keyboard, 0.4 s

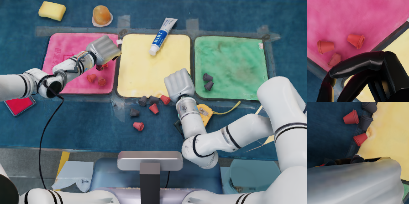R 67 806 393, -6 99 15, -32 -16 94, 26, tips -9 96 122, -22 118 147, -26 80 93, -40 82 78, -56 82 70. L -181 813 521, -1 100 1, 72 0 70, 46, tips 13 92 128, 31 130 147, 28 79 83, 42 83 73, 66 79 80. Camera 874, -2 91 41, 100 2 0

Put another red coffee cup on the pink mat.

R> d47 r1 w16 x12 L> d73 r2 s70 i1 e9 j1 x1
